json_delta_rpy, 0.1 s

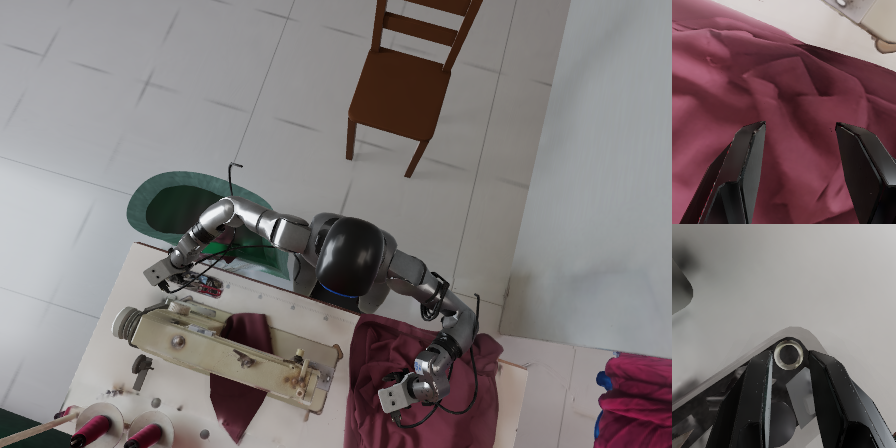R 175 -489 -1, 45 -44 -78, -58 -81 13, 20. L 269 193 113, 29 -43 -86, -82 -57 1, 40. Camera 146 16 1201, -22 -7 -97, -30 95 0

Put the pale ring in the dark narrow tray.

{"right": {"position": {"x": -1.3, "y": 3.5, "z": 15.0}, "rotation": {"roll": 0.5, "pitch": -0.2, "yaw": 1.7}, "grip": 0.23}}
